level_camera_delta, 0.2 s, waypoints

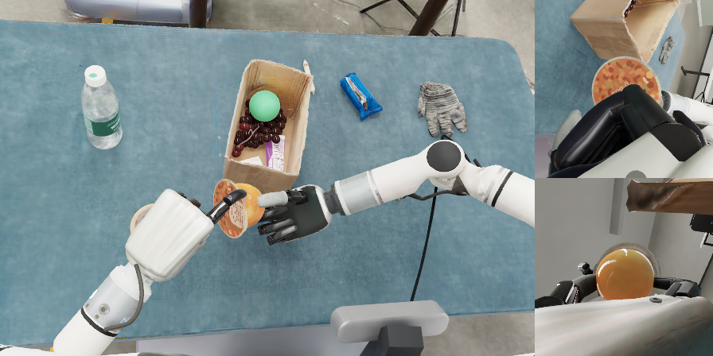R 77 680 288, -85 -51 -13, -52 85 8, 59, tips -5 91 125, -20 137 149, -16 82 75, -38 83 72, -49 78 67. L 31 642 247, 66 62 43, 49 -78 38, 95, tips 10 69 137, 33 154 146, 25 75 72, 42 70 77, 58 68 66. Camera 880, 14 89 44, 99 -15 0

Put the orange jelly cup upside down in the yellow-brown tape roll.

R501502503493504504454t500500500i500500500 L506504498501501500506t500500500i500499500
